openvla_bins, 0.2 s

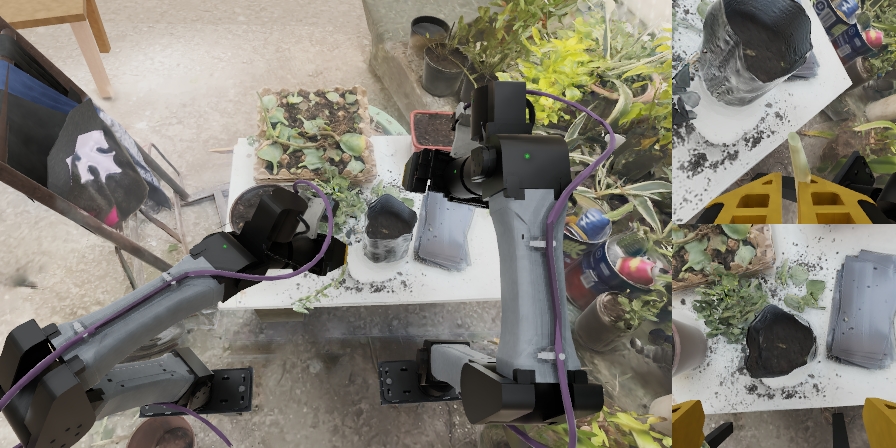R 168 -67 656, -16 -1 99, 97 19 16, 78. L 9 50 730, 72 5 69, 69 11 -72, 3. Camera 850, 1 -49 -87

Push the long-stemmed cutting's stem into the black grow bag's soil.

119 131 127 126 121 138 186 133 120 127 105 137 113 4
